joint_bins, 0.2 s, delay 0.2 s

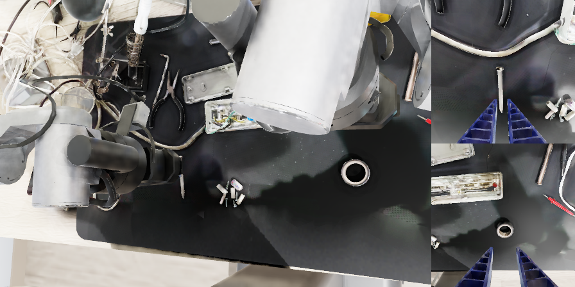R joints -54 -57 47 -127 -74 100 -15, 262 -168 165, 0 0 -100, 1 -100 0, 31. L joints -48 55 -74 -128 51 80 -3, 194 149 40, 0 -1 -100, 12 -99 1, 15. Camera 179 -209 696, 10 38 -92, 3 -92 -38

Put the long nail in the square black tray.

128 128 128 128 128 128 128 74 130 125 126 133 125 125 129 46
